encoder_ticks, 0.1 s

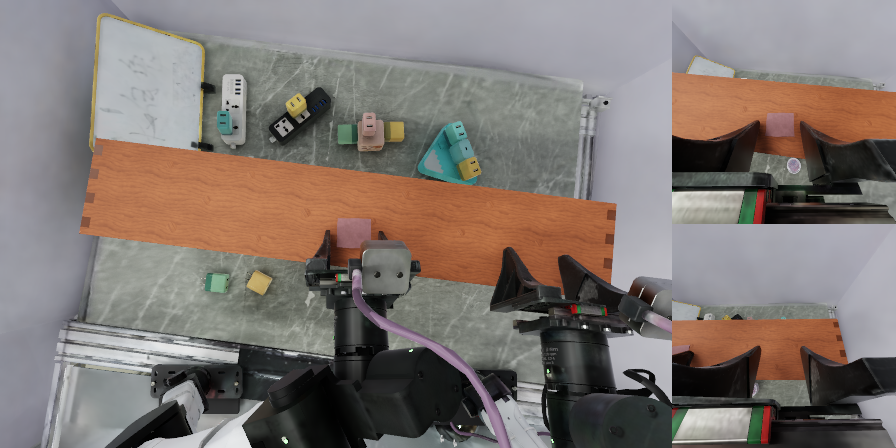R joints 30 65 93 -50 32 13, 291 -237 425, 95 -8 -31, -9 -100 -2, 66. L joints -64 109 130 -61 -59 -34, 312 -19 388, 94 2 -34, 1 -100 -3, 66. Camera 298 8 853, 7 -1 -100, 2 -100 1
2384,2786,3104,1477,2414,2200,66,1317,3283,3526,1352,1381,1665,66

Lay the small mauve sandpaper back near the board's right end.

2384,2786,3104,1477,2414,2200,66,1315,3320,3636,1246,1381,1673,66
